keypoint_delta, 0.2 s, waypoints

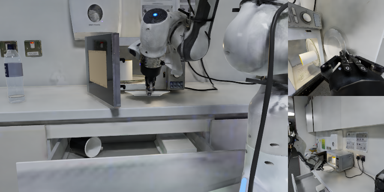R 18 173 1029, -5 76 64, 5 65 -76, 14. Camera 214, 0 18 98, 100 1 0

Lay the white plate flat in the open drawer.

R503397498499510488499493508
